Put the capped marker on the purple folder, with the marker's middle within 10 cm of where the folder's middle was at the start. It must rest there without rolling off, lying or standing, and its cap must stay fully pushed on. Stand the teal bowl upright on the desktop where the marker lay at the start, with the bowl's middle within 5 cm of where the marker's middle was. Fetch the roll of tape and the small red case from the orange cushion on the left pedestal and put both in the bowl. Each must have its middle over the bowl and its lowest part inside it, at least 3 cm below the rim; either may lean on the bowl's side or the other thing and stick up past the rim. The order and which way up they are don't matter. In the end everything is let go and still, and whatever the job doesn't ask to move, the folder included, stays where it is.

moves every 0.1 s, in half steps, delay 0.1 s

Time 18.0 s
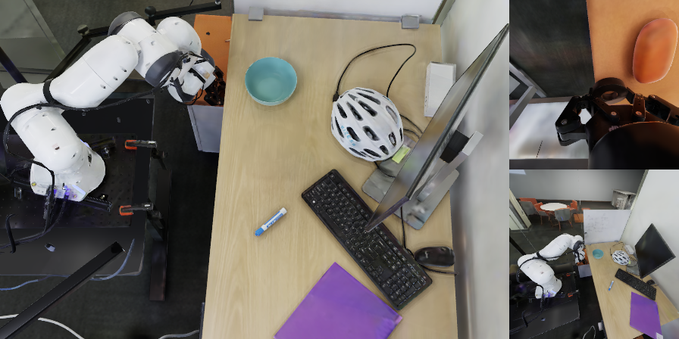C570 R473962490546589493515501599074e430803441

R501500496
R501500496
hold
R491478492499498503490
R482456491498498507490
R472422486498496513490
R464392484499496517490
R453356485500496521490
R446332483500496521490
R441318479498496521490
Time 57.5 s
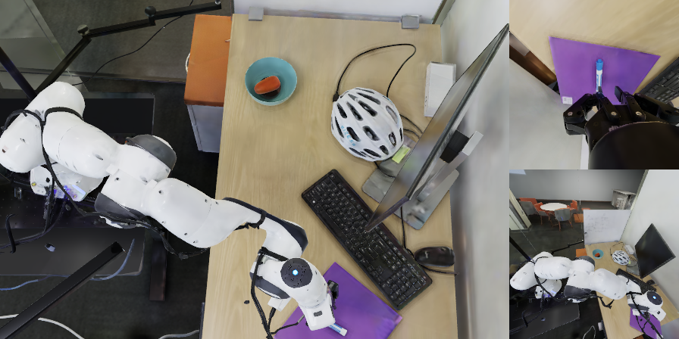C570 R552885287530594485551498586036e435780346

R434486662511504507500
R436494661509504503500
R438494654509506501500
R440490649509506501500
R444486646507506502500
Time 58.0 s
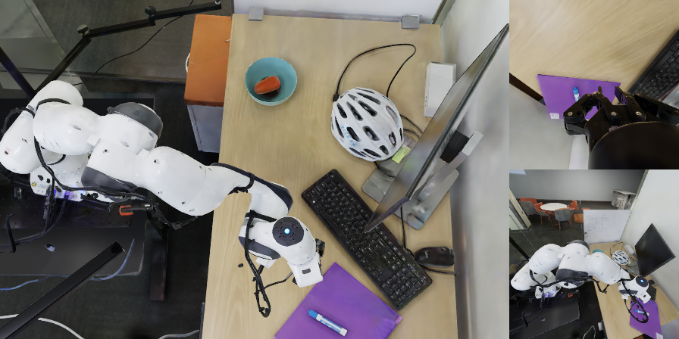C570 R542885317525597492551494586036e431762356

R447484645506506500500
R452482645506506500500
R454482645506506500500
R457482642506506500500
R459482641508506498500
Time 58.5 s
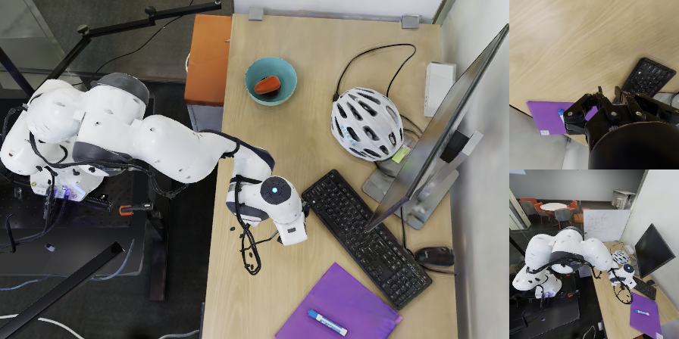C570 R532884346520598497553492585036e427751366

R461484641508506498500
R463484642508506498500
R466484643508506498500
R469482646508506498500
R471482646510506497500
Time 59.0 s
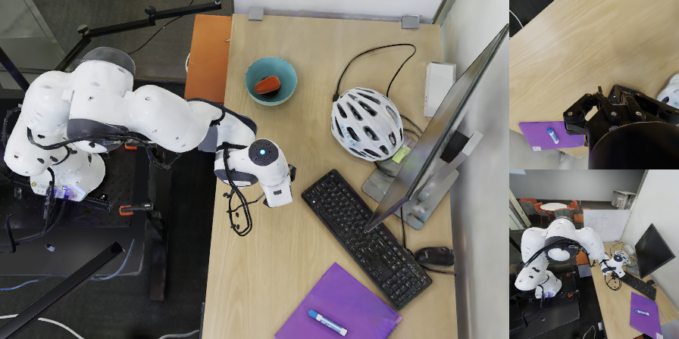C570 R523884370518598501554489583036e424745375

R473482647510506497500
R475482645510504497500
R475482646510504497500
R475482646510506497500
R478484648510506497500
